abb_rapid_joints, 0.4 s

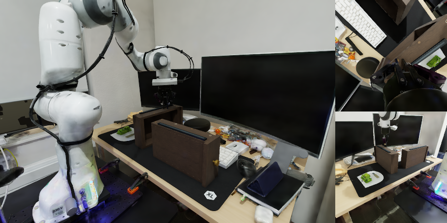R joints 13 7 -3 -120 -2 128 -30, 560 92 215, 0 -2 -100, -64 77 -2, 20. Camera -164 -589 488, 70 65 -29, 67 -74 -3
MoveAbsJ [13.1,7.4,-3.3,-120.1,-2.2,128.1,-29.6], vmax, fine, tool0;
g_MoveTo 20.0;

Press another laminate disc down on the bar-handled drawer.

MoveAbsJ [12.9,8.1,-3.4,-118.9,-0.7,127.5,-31.9], vmax, fine, tool0;
